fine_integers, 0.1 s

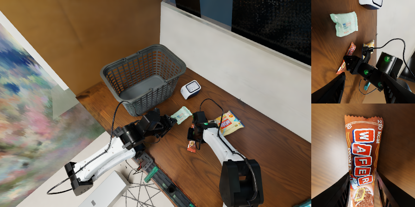R 299 69 14, 13 8 -99, 51 -86 0, 42. L 208 188 179, 81 -29 -51, 48 -16 86, 59. Camera -44 64 819, 38 36 -85, 69 -72 0
29895,6938,1379,-29769,-8174,-2362,4224,20817,18826,17897,17843,12678,7163,5886

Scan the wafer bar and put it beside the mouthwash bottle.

30082,7141,2094,-29844,-8059,-2278,3972,20810,18826,17872,17853,12702,7140,5840
